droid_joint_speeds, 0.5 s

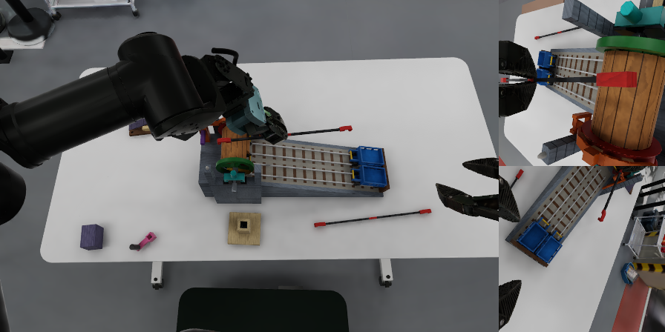R joints -75 -110 90 -126 -71 20 18, 396 -368 222, 60 43 -67, 58 -82 0, 71. L joints -91 30 -86 -95 -114 -55 27, 490 -49 221, 8 -57 -82, 98 18 -3, 3. Camera 146 -4 860, 39 4 -92, 2 -100 -4

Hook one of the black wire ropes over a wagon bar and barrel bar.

[0.00, 0.00, 0.00, 0.00, 0.00, 0.00, 0.00, 0.24, -0.04, -0.39, -0.15, 0.18, -0.13, -0.09, 0.03, 1.00]
